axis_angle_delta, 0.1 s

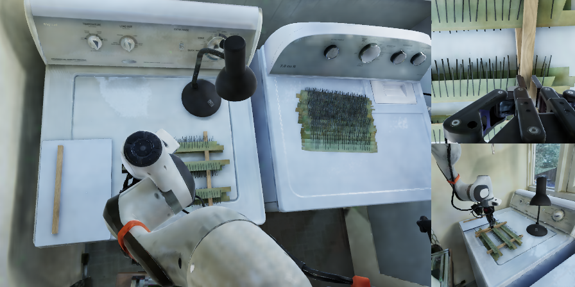R 403 254 41, 3 0 -100, -8 100 0, 12. Camera 278 222 875, 26 -20 -95, 2 -98 21

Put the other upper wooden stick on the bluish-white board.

position: -0.1 0.3 2.0; rotation: -0.01 0.76 0.65 0.1; gripper: 0.0
